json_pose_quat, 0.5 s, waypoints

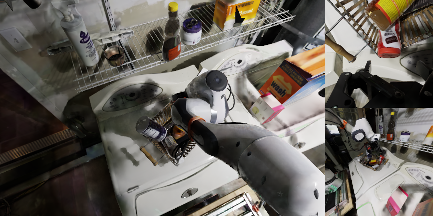R 582 -111 196, 44 -4 -89, 14 99 3, 84. Camera 196 184 909, 45 -20 -87, -40 -91 0
{"arm": {"position": [0.582, -0.111, 0.196], "rotation": [0.229, 0.071, 0.971, -0.003], "gripper": 0.084}}

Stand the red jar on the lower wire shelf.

{"arm": {"position": [0.585, -0.110, 0.186], "rotation": [0.224, 0.077, 0.971, 0.018]}}
